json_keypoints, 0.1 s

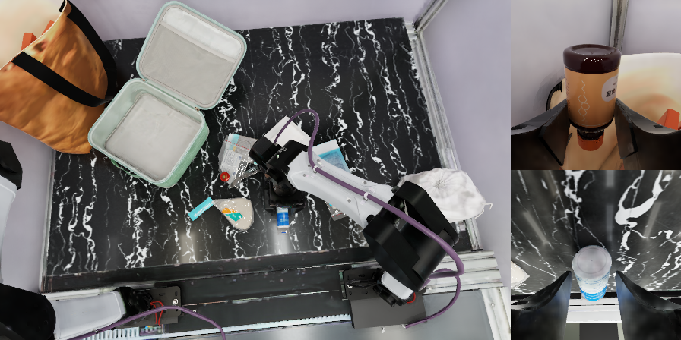R 203 -72 18, -18 1 -98, -6 -100 0, 48. L 501 531 339, 88 46 14, 46 -89 1, 45. Camera 146 3 768, 22 -2 -97, -9 -100 0
{"right": {"points": [223.8, -72.6, 136.5, 204.6, -38.1, 18.3, 200.6, -105.6, 18.6]}, "left": {"points": [395.4, 475.9, 322.2, 515.7, 502.3, 338.9, 485.8, 559.5, 338.5]}}

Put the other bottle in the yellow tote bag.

{"right": {"points": [223.9, -72.6, 136.5, 204.7, -37.7, 18.2, 200.7, -105.9, 18.5]}, "left": {"points": [392.1, 475.7, 325.2, 502.9, 518.1, 345.5, 494.3, 536.2, 345.0]}}
